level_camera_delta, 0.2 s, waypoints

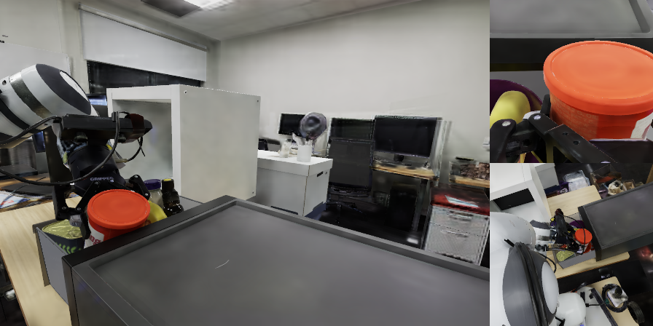R -205 200 367, 58 59 -56, -65 -8 -76, 84. Camera 350, 1 21 98, 100 -4 0

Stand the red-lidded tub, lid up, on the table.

R503481498500501500460
